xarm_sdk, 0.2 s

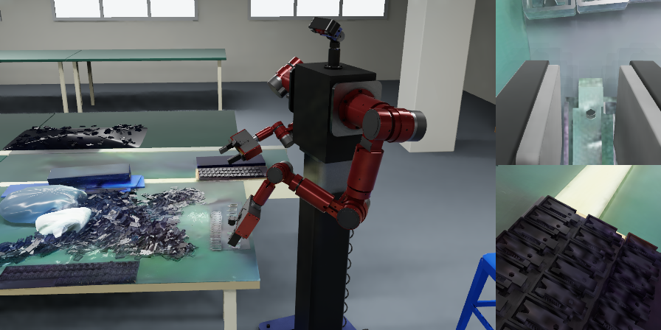R 280 -428 94, 91 2 -41, 14 -95 28, 78. L 466 217 26, 46 -20 -87, -41 -91 0, 16. Camera 953 1674 855, -33 -88 -34, -94 35 0
right.set_servo_cartesian([280.1, -428.0, 94.3, 145.5, -60.4, 39.4])
right.set_gripper_position(845)
left.set_servo_cartesian([466.4, 217.4, 26.2, -179.8, -29.9, -24.3])
left.set_gripper_position(176)

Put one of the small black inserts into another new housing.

left.set_servo_cartesian([466.2, 217.1, 26.2, -179.8, -29.9, -24.3])
left.set_gripper_position(157)
